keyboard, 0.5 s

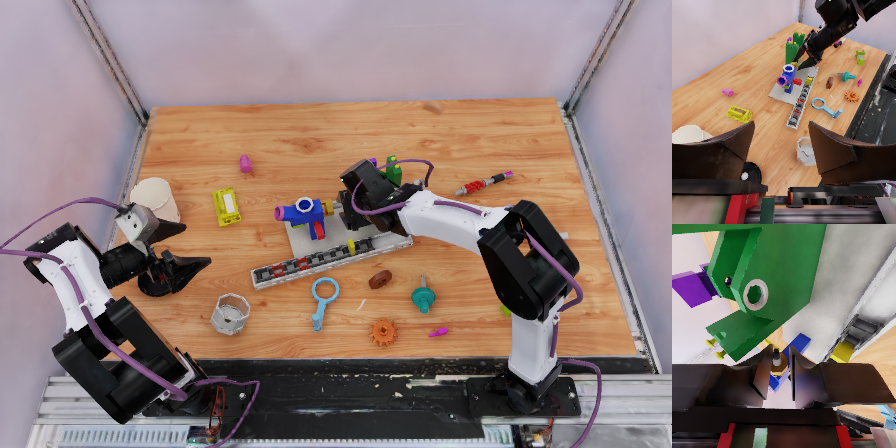R -15 859 558, -20 76 62, 20 65 -74, 24. L -290 739 407, 76 21 61, 63 0 -78, 85. Camera 955, -3 86 51, 100 4 0

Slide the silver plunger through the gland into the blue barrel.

R> d1 f2 i17 j5 x1
